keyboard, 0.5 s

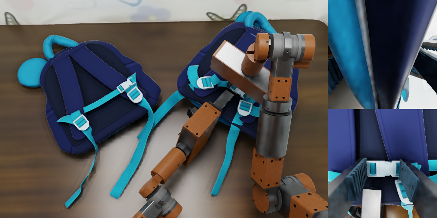R 185 847 393, 6 98 18, 78 6 -62, 41. L 146 888 364, 62 23 75, 13 -97 18, 78. Camera 957, 0 93 37, 100 0 0

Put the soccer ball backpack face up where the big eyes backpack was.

R> x8 L> a1 f7 s1 k1 x70
